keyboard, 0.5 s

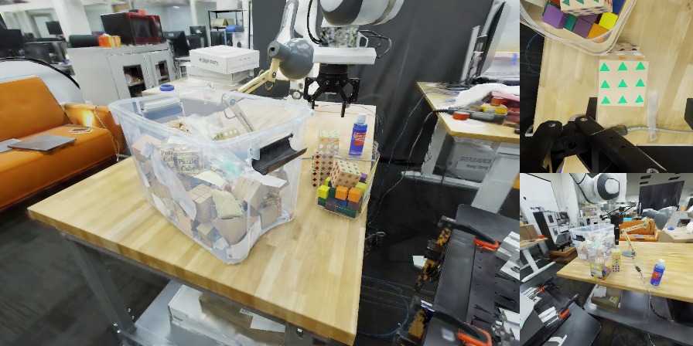R 188 210 705, -3 100 0, -99 -3 17, 79. Camera 433, -1 49 87, 100 2 0

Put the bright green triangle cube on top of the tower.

> x1
